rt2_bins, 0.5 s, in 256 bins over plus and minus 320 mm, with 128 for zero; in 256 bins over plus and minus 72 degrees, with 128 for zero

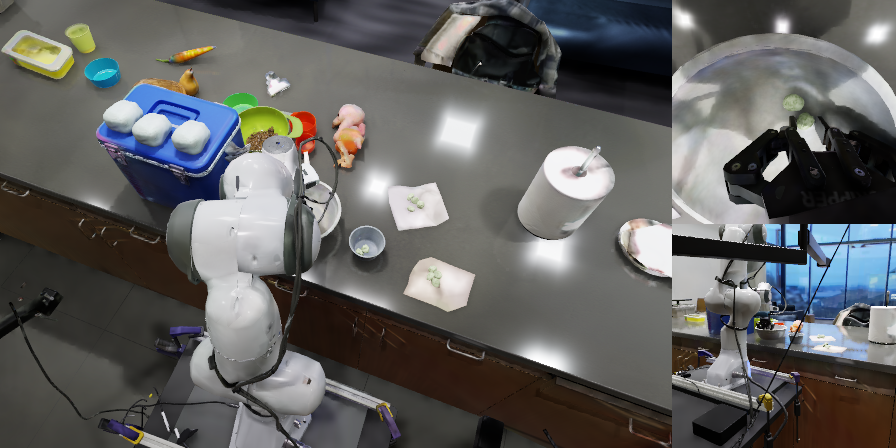R 468 138 17, 0 0 -100, -2 100 0, 33. Camera -138 -203 1141, 49 16 -86, 32 -95 0

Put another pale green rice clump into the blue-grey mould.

0 128 128 128 128 128 128 188
